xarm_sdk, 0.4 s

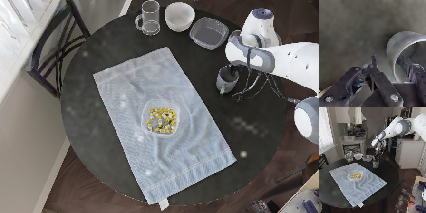R 651 -320 93, 0 0 -100, 15 99 0, 42. Camera 329 394 1116, 35 -29 -89, -64 -77 0
arm.set_servo_cartesian([651.2, -320.5, 92.9, 179.9, -0.1, 171.1])
arm.set_gripper_position(423)

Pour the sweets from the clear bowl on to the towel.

arm.set_servo_cartesian([651.3, -317.5, 123.8, 180.1, 0.1, 171.5])
arm.set_gripper_position(420)
